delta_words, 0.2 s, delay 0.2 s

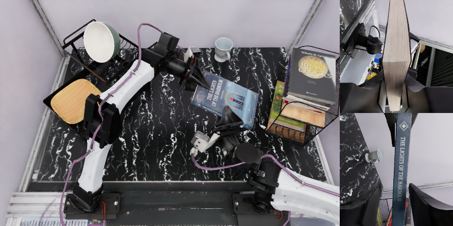R 160 701 402, -35 0 94, 26 -96 10, 44. L 111 688 497, 92 25 -29, 29 -95 9, 18. Camera 975, -1 86 50, 100 1 0

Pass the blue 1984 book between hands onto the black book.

R right 1 up 9 near 1 tipaway 1 tipleft 2 close 44 L up 1 tipaway 0 close 18
